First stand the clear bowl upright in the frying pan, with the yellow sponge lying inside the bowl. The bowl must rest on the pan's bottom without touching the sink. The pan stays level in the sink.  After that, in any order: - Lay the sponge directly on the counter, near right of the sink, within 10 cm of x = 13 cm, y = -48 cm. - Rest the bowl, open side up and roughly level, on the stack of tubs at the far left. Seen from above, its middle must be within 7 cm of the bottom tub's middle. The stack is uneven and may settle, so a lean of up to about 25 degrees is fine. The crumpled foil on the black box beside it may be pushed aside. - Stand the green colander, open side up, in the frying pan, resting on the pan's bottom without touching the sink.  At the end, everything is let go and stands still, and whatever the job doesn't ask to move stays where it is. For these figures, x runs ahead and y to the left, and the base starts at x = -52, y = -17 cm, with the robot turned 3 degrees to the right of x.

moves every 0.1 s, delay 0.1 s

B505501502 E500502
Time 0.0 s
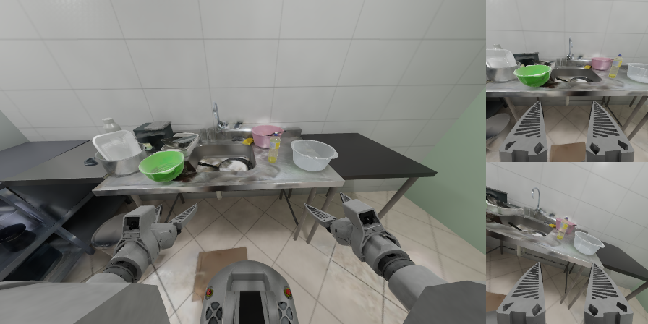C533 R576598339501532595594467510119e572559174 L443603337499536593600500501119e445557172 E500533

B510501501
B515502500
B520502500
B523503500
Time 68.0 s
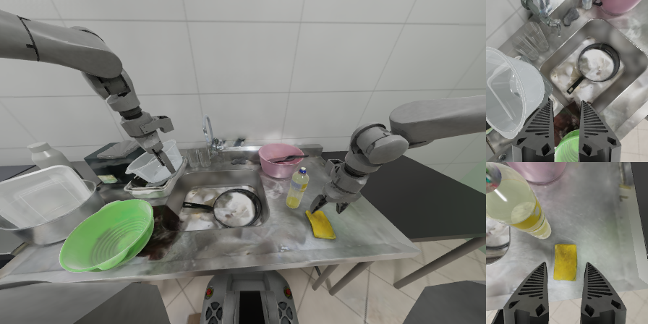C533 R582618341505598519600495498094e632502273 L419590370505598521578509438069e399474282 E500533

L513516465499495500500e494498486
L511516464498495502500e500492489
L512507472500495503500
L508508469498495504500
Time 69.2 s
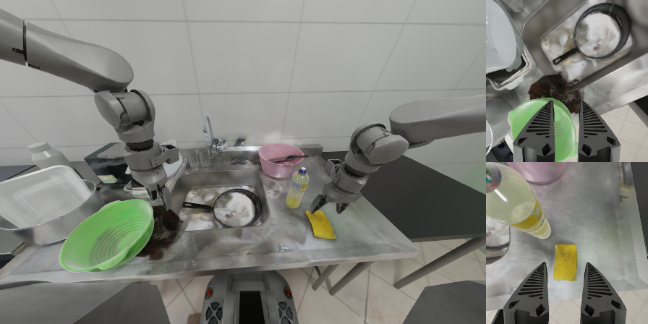C533 R582618341505598519600495498094e632502273 L424601333483598504587517455065e408464280 E500533

L491504469492495509500e522493514
L491504466492494510500e524494515
L492505468492494509500
L492504473493495507495
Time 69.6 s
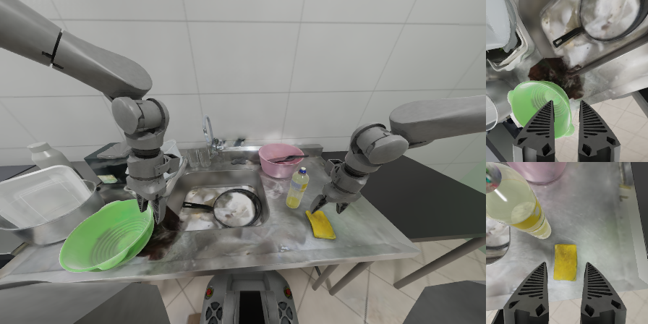C533 R582618341505598519600495498094e632502273 L421602320470595491588524459065e419460286 E500533

L493503478495496506495
L495502481496496505500e527493508
L496502484496497504500e527493507
L496501490498498503500
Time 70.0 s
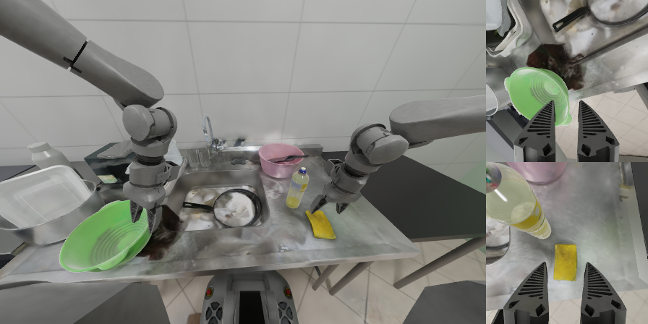C533 R582618341505598519600495498094e632502273 L420603313464592485588527461060e427458289 E500533

L497501491498498503500
L498501490498497502500
L497501491498498502500
L497501491498498502500e513498503
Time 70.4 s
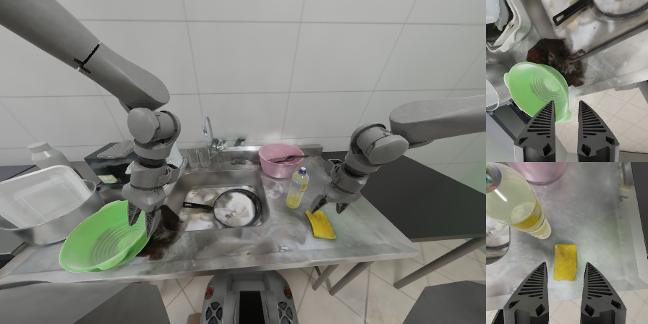C533 R582618341505598519600495498094e632502273 L419603311462591482588529462060e432457291 E500533

L498501490498498502500e515498503
L498501491498498502500
L498501492499498502500
L499501494
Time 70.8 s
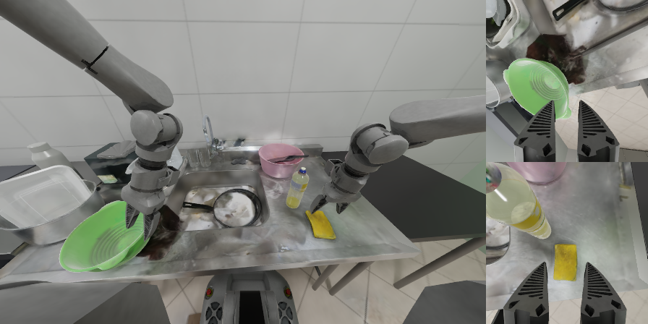C533 R582618341505598519600495498094e632502273 L419603309460590481587530462060e435457291 E500533

L498500496
L498500497
L498500497
L499500497
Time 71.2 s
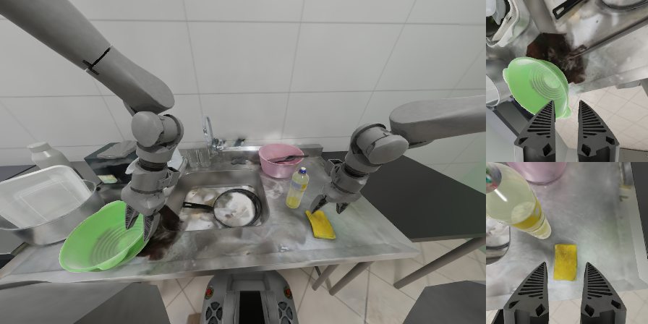C533 R582618341505598519600495498094e632502273 L418603308460589480587531462060e436457292 E500533

L500500498
hold
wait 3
L496509498499499500500
L491518496
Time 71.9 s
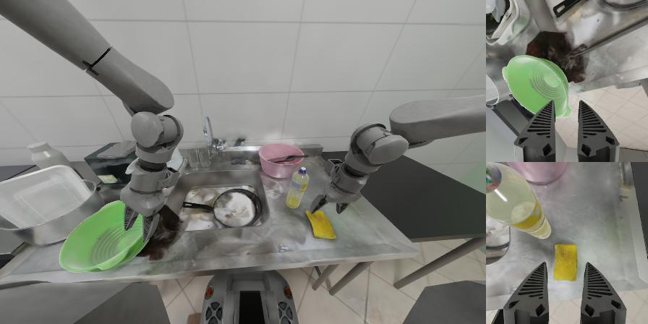C533 R582618341505598519600495498094e632502273 L418604307460589479588531463060e435458293 E500533

L489524495500498500494
L490525494500498499494
L490525494499499499494
L491526493499499500500
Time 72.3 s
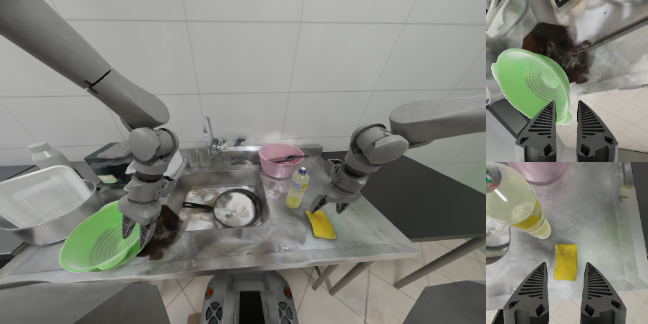C533 R582618341505598519600495498094e632502273 L413613305460589478589531465053e432463297 E500533

L492523494
L492520495499499500500e481517509
L495511497499499500460e483512504
L499505499500500499460
